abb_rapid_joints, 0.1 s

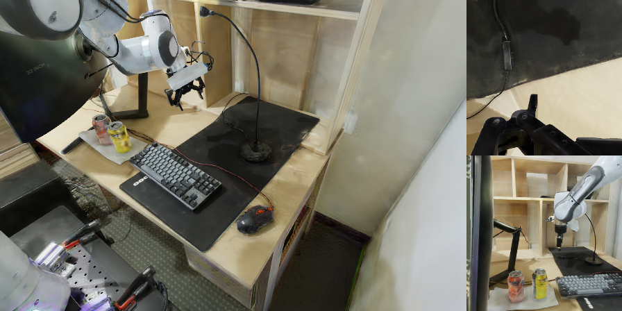R joints 3 34 15 -98 -26 143 -35, 707 176 150, 27 -8 -96, -88 38 -28, 88. Camera 99 -469 627, 61 45 -65, 59 -81 -1
MoveAbsJ [2.6,33.6,14.9,-98.5,-25.9,142.9,-35.1], vmax, fine, tool0;
g_MoveTo 88.5;

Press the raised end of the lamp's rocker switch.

MoveAbsJ [1.9,41.0,14.6,-88.3,-26.2,139.6,-40.7], vmax, fine, tool0;
g_MoveTo 88.8;
